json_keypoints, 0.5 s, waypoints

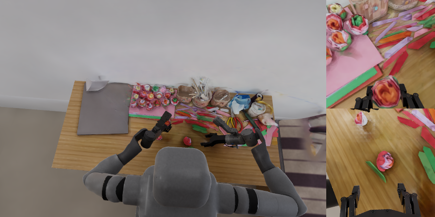R 298 -170 147, 5 72 -69, 80 -45 -41, 64. L 398 56 86, 60 -37 -71, -52 -86 1, 42. Camera 8 59 1328, 37 2 -93, 9 -100 1
{"right": {"points": [291.6, -256.4, 230.3, 264.8, -151.1, 164.4, 331.3, -188.7, 130.4]}, "left": {"points": [325.6, 100.5, 171.4, 381.7, 29.6, 86.6, 413.8, 83.1, 86.1]}}

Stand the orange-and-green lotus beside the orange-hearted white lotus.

{"right": {"points": [289.7, -302.4, 237.2, 282.8, -182.4, 196.0, 331.3, -226.7, 144.0]}, "left": {"points": [298.5, 101.6, 163.4, 323.5, 15.0, 78.5, 373.1, 50.9, 78.5]}}
